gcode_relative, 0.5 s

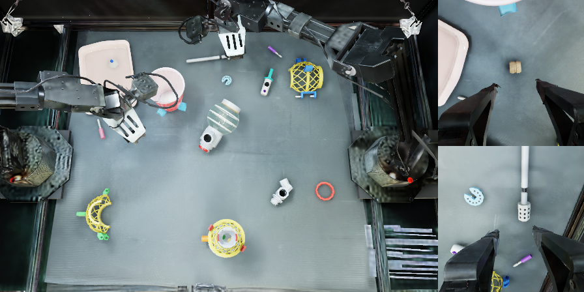R 311 -62 70, 1 -3 -100, 99 12 0, 38. L 84 206 73, 8 -10 -99, -73 -69 1, 43. Camera -207 -15 934, 27 -1 -96, 0 -100 1

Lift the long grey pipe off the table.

T1 G91 G1 X5.0 Y1.6 Z-2.3 A-0.9 B0.2 C0.5 S38.0
T2 G91 G1 X0.0 Y0.0 Z0.0 A0.1 B0.0 C0.0 S43.7
